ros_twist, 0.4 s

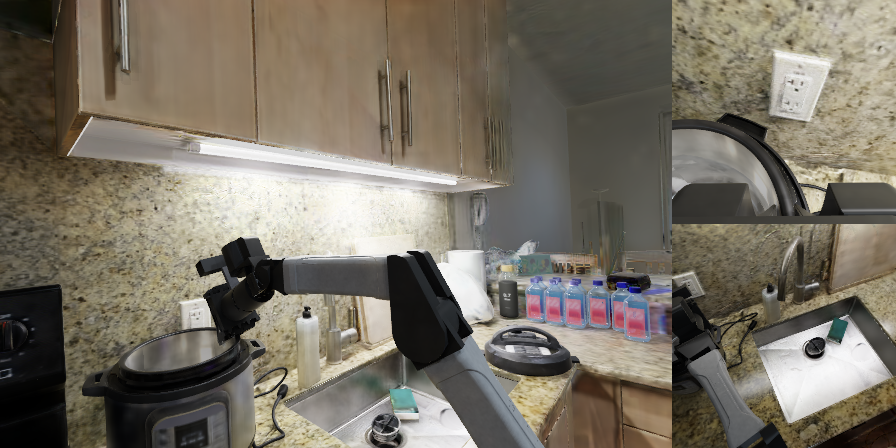R 603 94 353, 89 1 -45, 8 -99 13, 14. Camera -46 402 576, 71 -71 1, -71 -71 -4

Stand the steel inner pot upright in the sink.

twist: {linear: {x: 0.000, y: 0.014, z: 0.006}, angular: {x: 0.02, y: 0.13, z: 0.03}}
gripper: {position: 0.000}
